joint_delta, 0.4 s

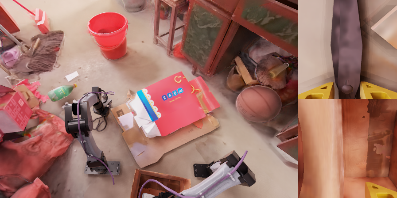R joints 121 97 86 -73 6 39, -156 -22 166, 5 14 -99, 99 -15 3, 29. L joints 10 112 70 -45 1 29, 345 368 12, 4 -1 -100, -33 -94 0, 20. Camera -115 21 966, 53 3 -85, 3 -100 -2

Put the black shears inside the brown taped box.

R532477548495532528501 L500500500500500500480
